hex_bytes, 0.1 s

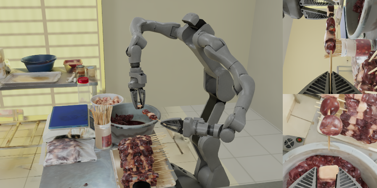R -12 678 1637, 9 98 -17, -88 0 -48, 33. L 116 680 1410, -94 1 35, 1 100 0, 2. Camera 905, 0 34 94, 100 0 0

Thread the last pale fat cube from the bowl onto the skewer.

81780180180A7F07F3BE6800800800800800800FFF
